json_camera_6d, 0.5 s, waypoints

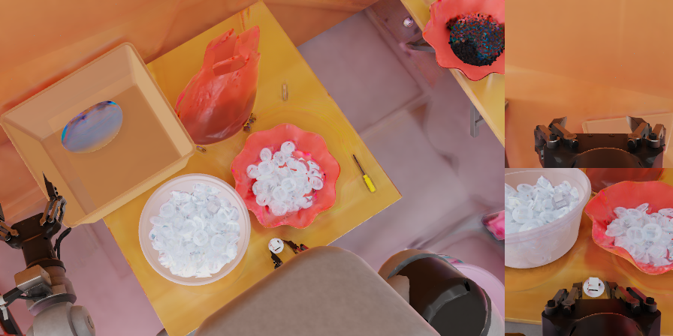R 56 173 1372, -45 -36 82, 77 -62 16, 32. L -419 30 1133, -39 -80 46, 91 -40 9, 88. Camera 1394, 0 -24 -97
{"right": {"position": [0.056, 0.173, 1.372], "rotation": [-0.449, -0.702, -0.553, 0.771, -0.617, 0.156], "gripper": 0.032}, "left": {"position": [-0.419, 0.030, 1.133], "rotation": [-0.112, -0.454, -0.884, 0.914, -0.396, 0.088], "gripper": 0.088}}

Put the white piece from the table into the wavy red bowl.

{"right": {"position": [0.053, 0.172, 1.379], "rotation": [-0.454, -0.704, -0.546, 0.771, -0.618, 0.156], "gripper": 0.000}, "left": {"position": [-0.419, 0.030, 1.133], "rotation": [-0.112, -0.454, -0.884, 0.914, -0.396, 0.088], "gripper": 0.088}}
